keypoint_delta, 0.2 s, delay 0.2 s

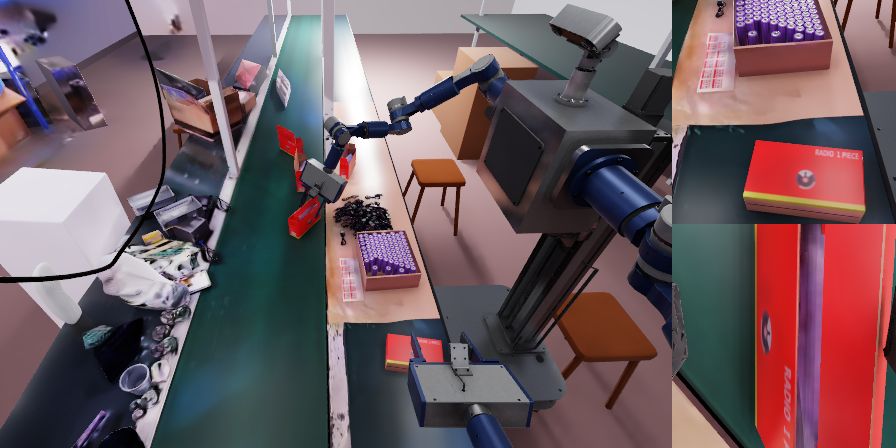R -94 780 968, -39 92 -7, -80 -30 51, 65. L 194 579 323, 0 45 89, 100 1 0, 86. Camera 887, 0 66 75, 100 0 0

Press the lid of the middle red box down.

R513518493513505496489496510 L500500500
